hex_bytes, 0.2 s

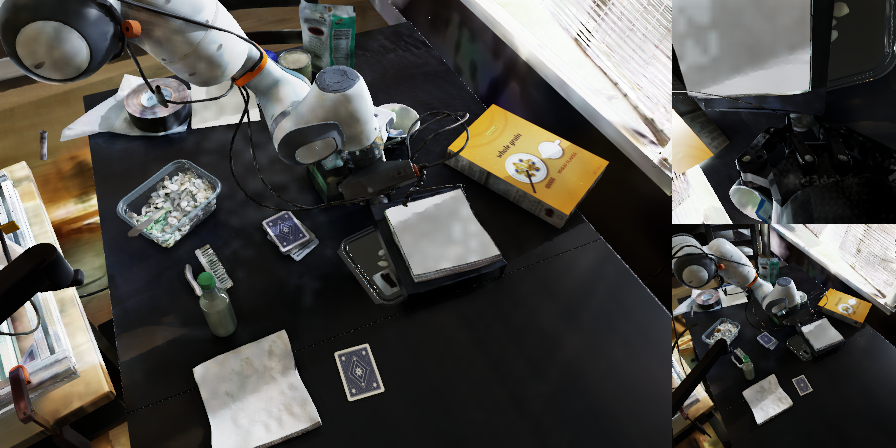R 85 826 699, 25 96 8, -94 26 -22, 41. Camera 844, 0 79 61, 100 1 0

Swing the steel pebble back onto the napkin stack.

7FB7FF800800800800FD9
